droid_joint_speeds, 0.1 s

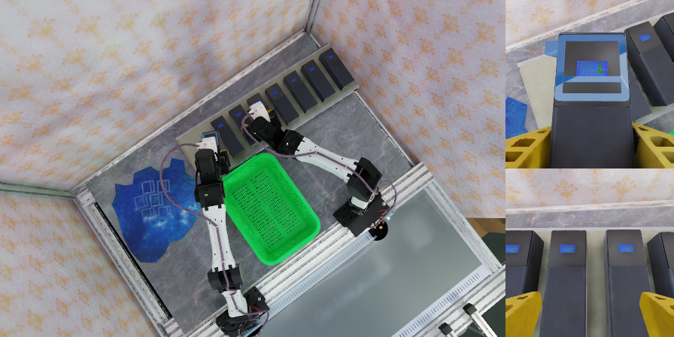R joints 18 106 84 -27 19 20, 486 -200 159, 69 -10 -72, -15 -99 0, 77. L joints -28 127 126 -51 5 -2, 486 -1 194, 49 -38 -78, -53 -85 8, 55. Camera 241 35 1424, 10 -9 -99, -66 -75 0

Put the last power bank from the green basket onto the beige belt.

[0.00, 0.00, 0.00, 0.00, 0.00, 0.00, 0.17, -0.04, 0.34, 0.31, -0.08, -0.29, -0.40, 0.85]
